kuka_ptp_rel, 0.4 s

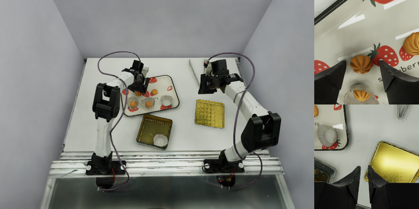R joints 10 89 75 -42 -9 8, 365 -204 168, 51 26 -82, 16 -97 -21, 14. L joints -18 129 100 -38 -1 0, 471 152 21, 37 -12 -92, -30 -95 0, 62. Camera -169 45 952, 50 -1 -86, -1 -100 0

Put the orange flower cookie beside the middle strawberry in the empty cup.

R: GRIP(14.8)
L: PTP_REL {A1 0.00, A2 -0.25, A3 -0.07, A4 -0.18, A5 -0.02, A6 0.02}
L: GRIP(62.3)
